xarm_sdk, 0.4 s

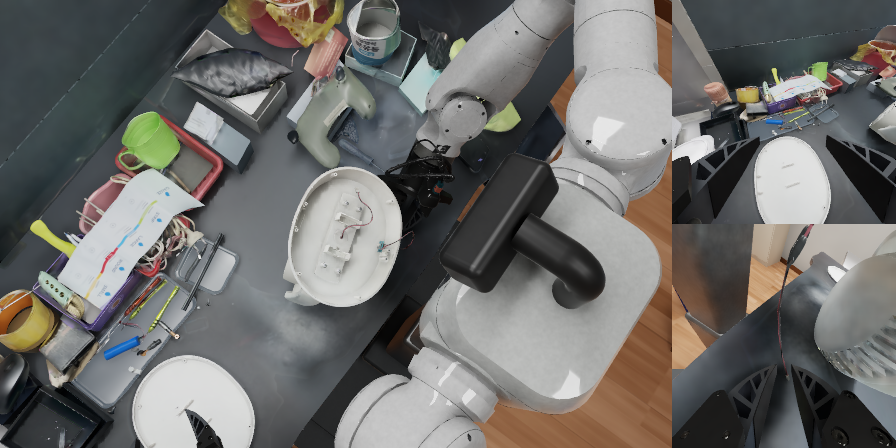R 178 -96 26, -10 74 -67, 82 44 36, 19. L 257 405 219, 74 -32 -58, -39 -92 0, 90. Camera 102 193 1209, 14 -18 -97, -81 -59 0
right.set_servo_cartesian([178.2, -96.2, 25.6, 151.6, -40.3, 137.3])
right.set_gripper_position(178)
left.set_servo_cartesian([257.2, 405.1, 219.2, 179.7, -54.2, -22.9])
left.set_gripper_position(850)

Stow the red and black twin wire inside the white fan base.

right.set_servo_cartesian([178.2, -90.6, 20.6, 151.7, -40.3, 137.1])
right.set_gripper_position(173)
